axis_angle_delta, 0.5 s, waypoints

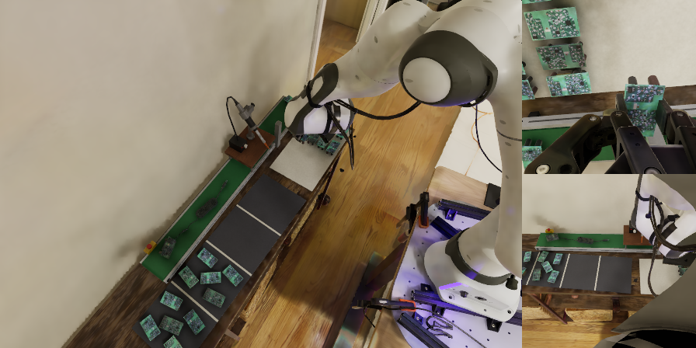R 550 -228 118, 20 -6 -98, 16 99 -3, 32. Camera 311 430 993, 27 -43 -86, -85 -53 0

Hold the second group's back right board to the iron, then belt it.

position: 2.5 -6.3 0.3; rotation: 0.80 0.13 -0.58 2.0; gripper: 0.0
